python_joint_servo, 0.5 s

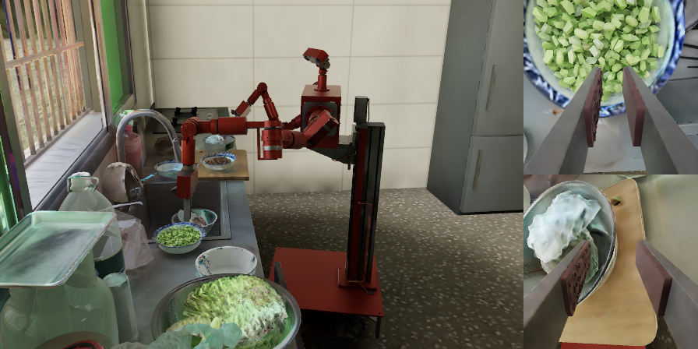R joints 145 -77 -72 -95 32 120 3, 565 -344 143, 57 37 -73, 10 -92 -39, 35. L joints -42 24 49 -70 -105 83 -5, 470 726 114, 6 6 -100, 13 -99 -5, 15. Torso joints 589. Base. Head 31 46. Camera 4 2092 784, 14 -93 -34, -99 -15 0
right.servo_j([2.527, -1.338, -1.253, -1.667, 0.558, 2.096, 0.045])
right.gripper.move(0.035)
left.servo_j([-0.733, 0.422, 0.859, -1.227, -1.834, 1.449, -0.084])
left.gripper.move(0.015)
torso.move(0.589)
base.move(0.000, 0.000, 0.000)
head.move(0.548, 0.799)

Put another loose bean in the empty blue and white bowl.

right.gripper.move(0.034)
left.servo_j([-0.622, 0.470, 0.880, -0.913, -1.933, 1.418, 0.189])
head.move(0.548, 0.796)
